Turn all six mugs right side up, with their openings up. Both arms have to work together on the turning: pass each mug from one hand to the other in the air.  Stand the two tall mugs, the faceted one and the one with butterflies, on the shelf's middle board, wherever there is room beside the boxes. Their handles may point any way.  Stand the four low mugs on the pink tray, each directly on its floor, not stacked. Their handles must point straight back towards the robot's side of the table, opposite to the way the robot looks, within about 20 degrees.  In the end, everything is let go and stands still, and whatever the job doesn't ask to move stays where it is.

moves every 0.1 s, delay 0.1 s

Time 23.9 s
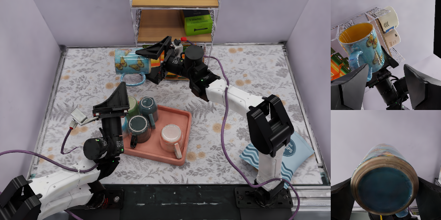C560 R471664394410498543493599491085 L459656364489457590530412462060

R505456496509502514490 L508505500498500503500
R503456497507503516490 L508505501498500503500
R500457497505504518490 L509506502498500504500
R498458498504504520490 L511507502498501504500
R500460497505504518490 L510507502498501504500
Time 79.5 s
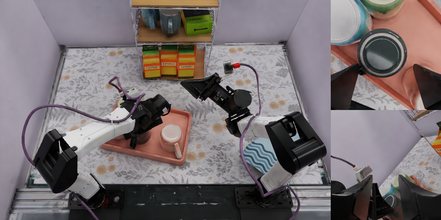C560 R510678384425471560524572565041 L468717359475581553589498546091

L493519506498500502500
L492519505
L493518504498501502500
L493518503
L493517503
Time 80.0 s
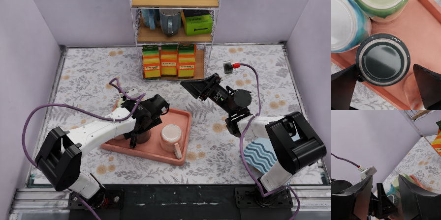C560 R510678384425472560524572565041 L467720361474581552589498546091

L493516503
L494513501
L495511500
L495510498
L495510498
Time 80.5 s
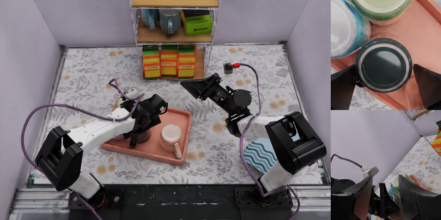C560 R510678384425472560524572565041 L466722362475581553589498546091

L495510498
L496508499
L497505499
L499503499
L499502499
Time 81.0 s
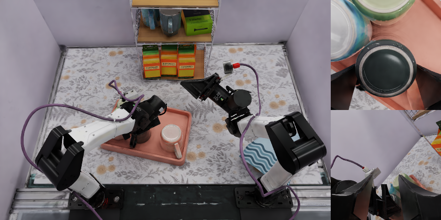C560 R510678384425472560524572565041 L466724362474581552589499546091

hold
hold
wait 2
R500500500500500500494 L499500499499500501460
R499500500500500500494 L499500499499500501460
R499500499500500500495 L499500499499500501460
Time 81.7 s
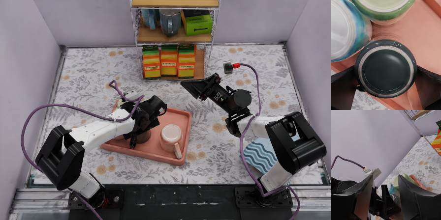C560 R510678384425472560524572565038 L466724362474581552589499545085

L499500499499500501460
R498500498 L497495497498500502460
R498500498 L495490495497500503490
R498500498 L495481494497500503490
R498501498 L494472494497500503490
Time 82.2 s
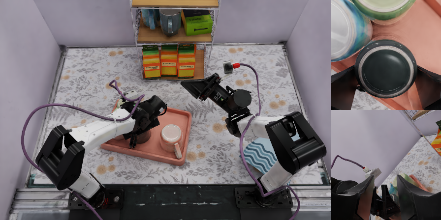C560 R510678384425472560524572565036 L465724362474582551589501545086

R498501498 L500459499498500497490
R498501497 L505450503499501491490
R498501497501499500500 L511442507501502486490
R498501497 L510452506503502487490
R497501497 L512458506503502482490
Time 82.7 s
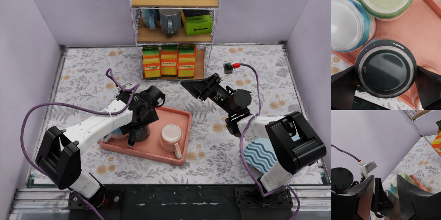C560 R510679384425472560524572565036 L466715361477586545589501545086

R497500496 L514463506502502477490
R497499495 L515462510501501471490
R497500495 L520457513503501467490
R498500496 L523454514504501465490
R499501497 L526453515505502463490
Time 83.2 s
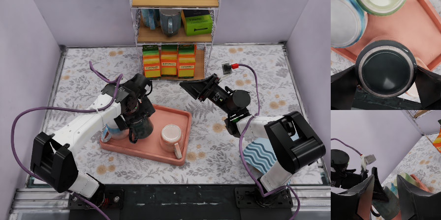C560 R509679383424472559524572565036 L466709362495593537586485549086

R500502498 L528452517506502462490
R500502498 L528450518507502462490
R500502498 L528448518507502461490
R499502498 L529446518508502461490
R499502498501500500500 L529444518508502460490
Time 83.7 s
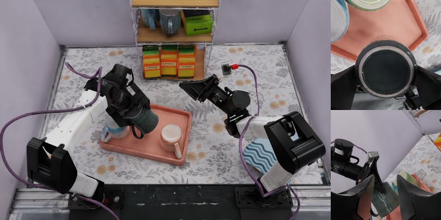C560 R508679382424472558523572565036 L469705365524592530574462556086

L529443518508502460490
R500501500 L528443517508502459490
L527444516507502459490
R500501499 L526446514506503459490
R499502499 L525449511504503459490
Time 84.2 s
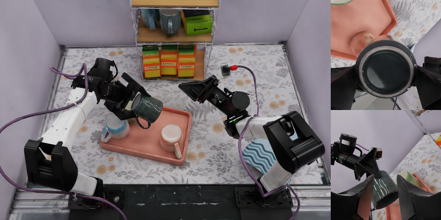C560 R508679382424471558522572566036 L472696371554579531553440561086

L524451509503504460490
L523453508504504463490
R501501502 L521455507505505467490
R502501503 L518456506505505470490
R502501502 L516457505505505471490
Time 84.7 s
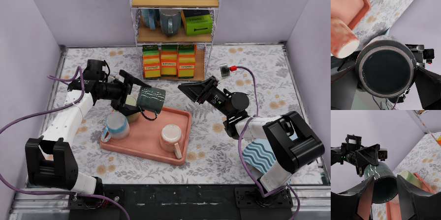C560 R507680381423471557522572566036 L476690374575559531529430565086

R501501502 L513458505505505472490
L512462502506505476490
L511463502505505475490
L511464502505505473490
L510465500505506476490
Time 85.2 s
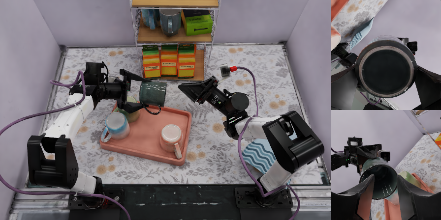C560 R508680382424471558523572566036 L479687377584544531512429569086

L508465498507506481490
L506463497510507486490
L505464494511507489490
L505468492510507491490
L504471491509507492490
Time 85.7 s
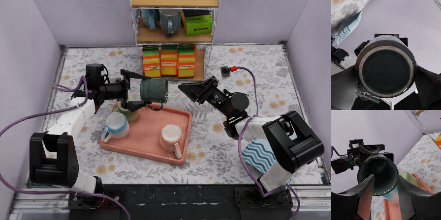C560 R508680382424471558523572566036 L480685379588535532502429571086

L504473491509507493490
L503477492508506494490
L502481493507505496490
L501486495506503498490
L500492498503501499490
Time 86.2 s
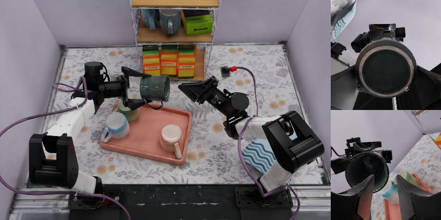C560 R508680382424471558523572566036 L481680377592527529501425567086

L500497501
L500500502
L500502503
L500502503
L500502503
L500502503
L500501503
L500502503
L500501502
L500501502
R487502504 L500501502
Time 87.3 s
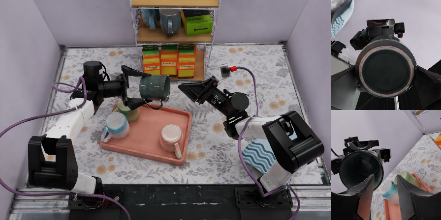C560 R508680382424471558523572566036 L481678376593525528501424565086

R477504508501502500500
R475504509
R475502506
R481498504501502501500
R482497504
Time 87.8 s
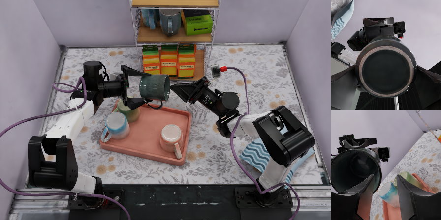C560 R500683383424472558524572565036 L481678377592526529501424565086

R484498503
R486499503
R489499503501501501500
R489499502
R489499501
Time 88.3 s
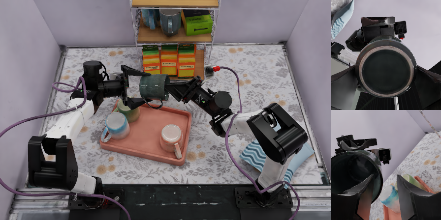C560 R495683384424471558523572565036 L481678377592526529501424565086

R489498500501500500500
R490496500
R494496501
R496498501
R497500500
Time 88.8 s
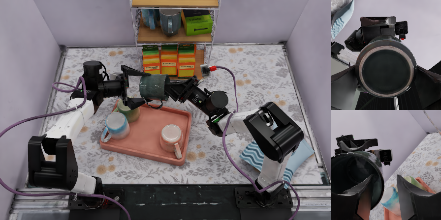C560 R492683385424471558522572566036 L481678377592526529501424565086

R497500500
R497500500
R497500500
R498501500
R499502501
R500503501
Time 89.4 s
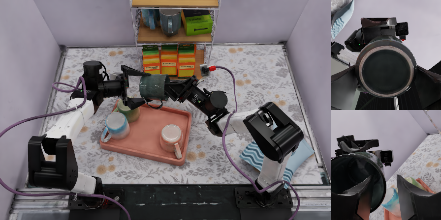C560 R491682384424470558523571567036 L481678377592526529501424565086

R500502501
hold
hold
hold
hold
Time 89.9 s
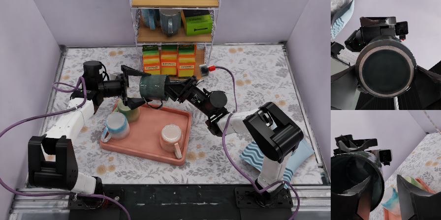C560 R491683385424471558523572566036 L481678377592526529501424565086

hold
R500500500500499500464
R500500500500499500464
R500500500500499500478
R501503500500500499492
R501503499500500499492
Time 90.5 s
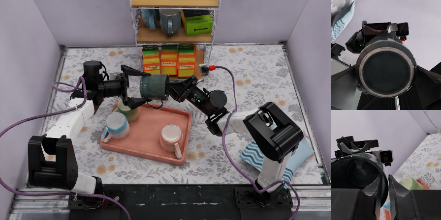C560 R491682385424470558522572566009 L481678377592526530501423564086

R500503499500500499492
R500503499
R501503499
R501503499
R501502499
R500502499
R500503499
R500502499
R501502499
R501503499
R501502499
R500502499
R500502499
R500502499
R501502500 L499500499499501500514
R500502500 L499500498499501500505
L485502500499501500505
L472504503
R499505501498500495492 L459508505506502506500
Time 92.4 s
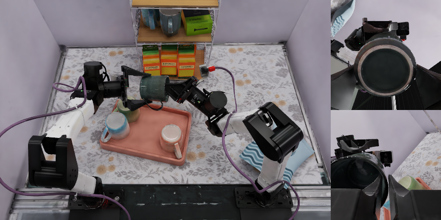C560 R491683384424471558523571566008 L480679376592526528500427568090

R499512502496500489493 L452511505510503511500
R498513501495499487493 L457514502511505514500
R499512500495499482494 L468521494511507519500
R501497499496499482494 L478537487509508526500
R502475499500500484494 L484548484507508532500
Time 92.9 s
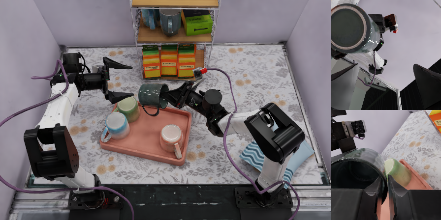C560 R491699385420497559541570558007 L465675381591529529506421561091

R501458501503499486494 L482553486507507537500
R498449505504500487494 L480553488508507539500
R496451507504500487494 L477552489509508541500
R497457505502501486494 L476552491509509541500
R498463504501502485494 L475550492509509542500
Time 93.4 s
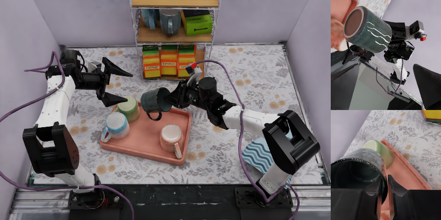C560 R493702384422528557561557555007 L461680378582550528531420551091

R497464502501502484494 L475549492509510542500
R496462502502501484494 L473547492509510542500
R495460504502501484494 L470544492510510543500
R494463506502502484494 L468540492511510543500
R494471507500503483494 L467535492513511543500
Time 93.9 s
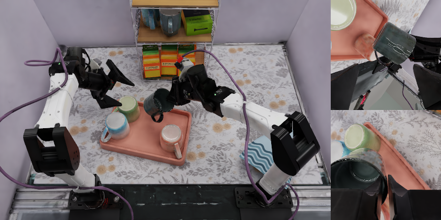C560 R495701383434553553575538554007 L458689377564571529559430540091

R495479506499503482494 L466531493514511543500
R497483505498504481494 L464531493513510544500
R498482505499504480494 L463533494512510544500
R495478506500504482494 L462536494511509544500
R493475507501504483494 L460536495511509545500
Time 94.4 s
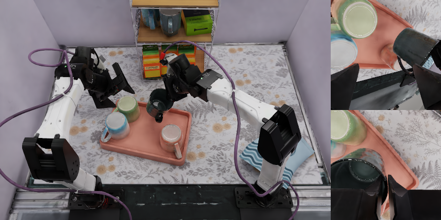C560 R495701383454575547582516555007 L455693375542583536582448524091

R489475508501504487494 L461534495510508543500
R488476507502505490494 L462529497510508540500
R489478506502505493494 L463525498508506536500
R493479504503506497494 L465521499506505530500
R495479503503506501494 L468520498504504527500
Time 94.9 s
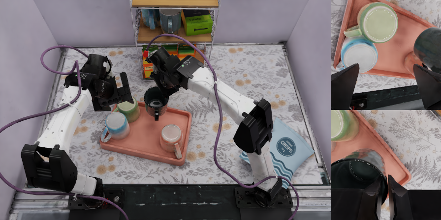C560 R491700385469585544582500557007 L452699373520588543595471514091

R497479503504506504494 L470520496503505526500
R494477505505505506494 L472521493503506526500
R491476508506505508494 L473520492503506526500
R490476509507505508494 L473518493503505525500
R490477508506505508494 L473515496502504522500
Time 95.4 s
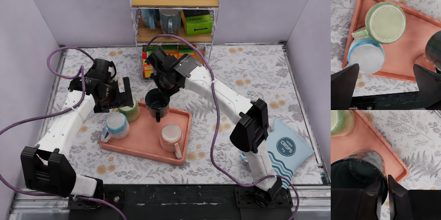C560 R492700384473587542583498556007 L451702372513588545598481510091

R491482506505505507494 L473513498501503520500
R492487504503504506494 L473513498501503519500
R494492502502502504494 L474513498500503519500
R497495501501501503494 L474513497500503518500
R499496501 L476511498500502517500
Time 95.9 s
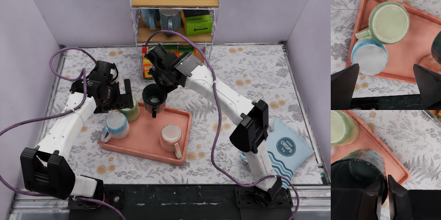C560 R490696385471583547585500553007 L450704372509588546599486508091

R500497501 L479507499501502514500
R501498500 L483502501502501511500
R501498499 L487499502502500508500
R501498499 L491498502502499506500
R502498499 L495499502501499503500
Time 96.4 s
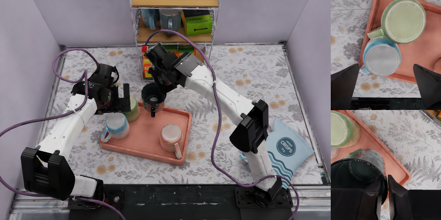C560 R490695386470583548585500552007 L445706371500589546600497505091

R501498499 L498500501
R501499499
R502499499
R501499499
R501499499
hold
R500507500499499499494 L502511506502500499500
R498515501498499497494 L502521512504500498500
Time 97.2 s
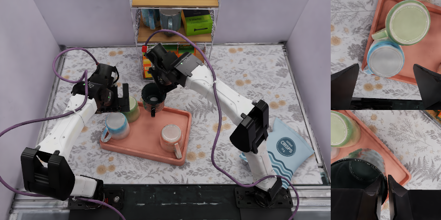C560 R490695386470582548585500552007 L444706371498588547600500506091

R495527504500499499494 L501534509502500499500
R492536507501500501494 L501538506
R493546505 L502537497500500499500
R494543505501499501494 L502537488
R492526506503499502494 L502527488500500499500
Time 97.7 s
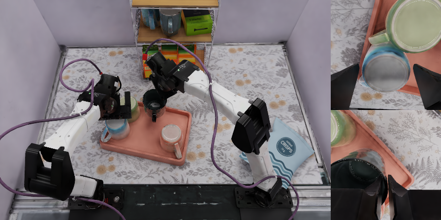C560 R490707385472584546585500552007 L443720370497589546600500506091

R493519505503499503494 L503512494
R493516505504500503494 L503500502
R496521502502500502494 L503498505
R498523500 L502499503
R499520500 L501499501
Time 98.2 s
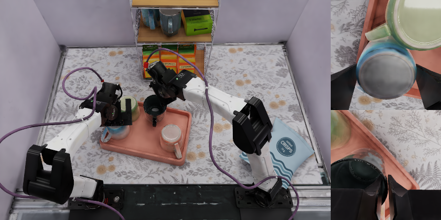C560 R490716386471584547585500552007 L444725368498588547600499505091

R498516500500500500494
R498513500
R498511500
R499513499
R500514498499500498494
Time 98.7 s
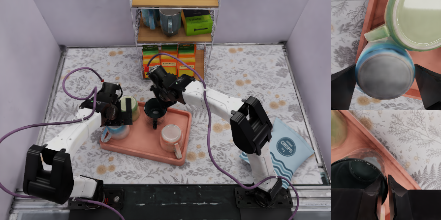C560 R490721386471583547585500552007 L444725368498588547600499506091

R500513498
R499510499
R499510499
R500510498
R500510498
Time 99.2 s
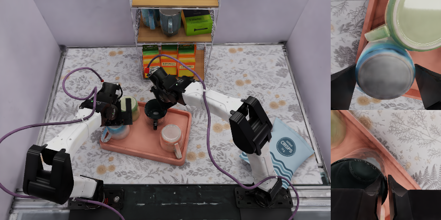C560 R490723386471583547585500552007 L444724368498588547600499506091

R501510498
R501510498
R500510498
R500508498
R500507499
R500507500
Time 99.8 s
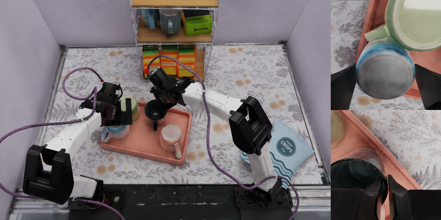C560 R490723385471584547585500553007 L444724368498588547600499506091

R501507500
R501506501
R501506500
R501506500
R501506500
R501506500
R501506500
R501506500
R501505500
R501505500
R501505500
R501505500
R501505500
R501505500
R501505500
R502504499499500499530 L500500500500500500460
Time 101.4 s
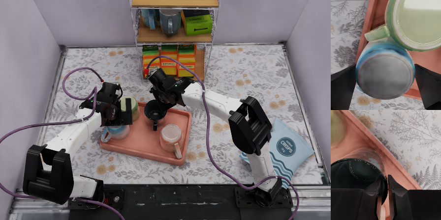C560 R490723385471583547585500553007 L444724368498588547600499506091

R502504499499500499530 L500500500500500500460
R503502498498500498525 L500500500500500500460
R505493496 L500500500500500500460
R507477494499500498500 L500496497498500501460
R510465491498499497500 L499492494497500501490
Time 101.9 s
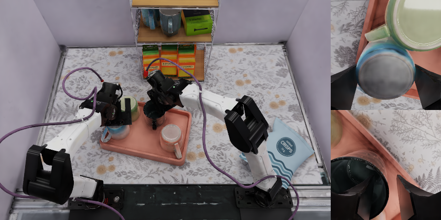C560 R489727386472584546585499552035 L444724368498588547600499506086

R508451492499499500500 L499487494497500501490
R506442493501499502500 L498482495
R506437492501499504500 L498478496
R507442491501499504500 L498479498499500500490
R508436488505498512500 L498459498499500500490
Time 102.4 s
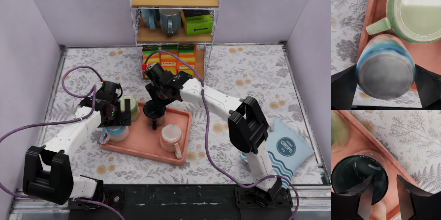C560 R488717387472584547585500552035 L443722365497590542600501506086

R509433484508497518500 L498440498499500500490
R512435480510497521500 L505431502500499496490
R509436484511497523500 L511436503501499492490
R506444488511498523500 L515450499498499489490
R504457491509498518500 L514468495495499489490
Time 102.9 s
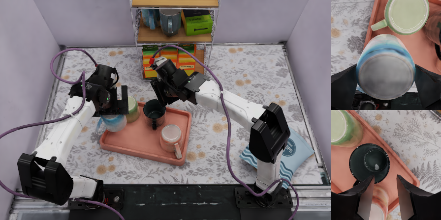C560 R491703382459574553584508554035 L445701366499590545600498505086

R508458486510498520500 L522475496492498484490
R513454480512497524500 L529479498490497478490
R520448474514497528500 L535478499489496473490
R520437474516496532500 L539477501489496470490
R517432476518496534500 L541476501489496468490
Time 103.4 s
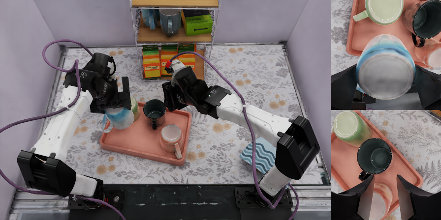C560 R497697376445559559581520555035 L452693365515592536598481508086

R516437475518495534500 L543476501489497467490
R516443473518495533500 L544475501489497466490
R517445472518495532500 L545473500489497466490
R518444472518495532500 L545471501489497465490
R519442472518496532500 L545469502489497464490
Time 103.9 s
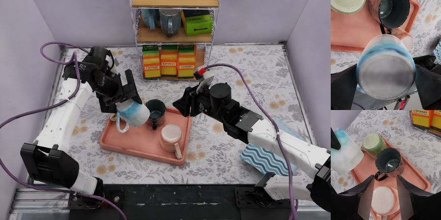C560 R504684367429526566570537561035 L464687364541587526587454517086

R521443472519496532500 L544468504490498464490
R522445471519496531500 L544467506490498463490
R523447470518496531500 L544467505490498463490
R524448469518496530500 L544469504489499463490
R525450468518497530500 L544470502488499463490
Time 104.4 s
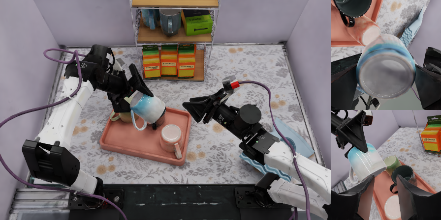C560 R512671359427488567555547569035 L476681364566573519567432528086

R528453467519497530500 L543467501489500463490
R526460469517497527500 L544463499490501462490
R524466470516497524500 L542457497492502462490
R518472478512498517500 L532457496496503468490
R513478485509500512500 L528456495498503470490
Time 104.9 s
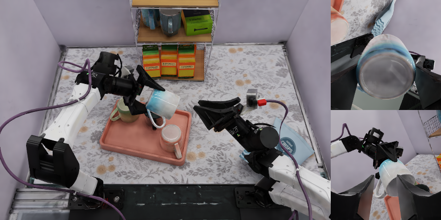C560 R519661349433457560538549578035 L489680365584553514542421545086

R509483490506500507500 L525458494498504473490
R507490493504500504500 L524464491498504474490
R505496494 L518467491500506479490
R504499495 L514468492501506481490
R503500496 L511468492502506483490
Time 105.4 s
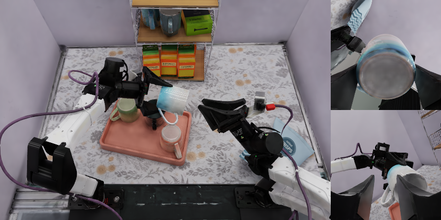C560 R522656347437448557534547581035 L496676365592536515524418552086

R501499497 L512472489502506484490
R500502500 L512475487501507484490
R498504501 L512474487502507485490
R498505502 L511473488502506485490
R498505502 L507473489504506487490
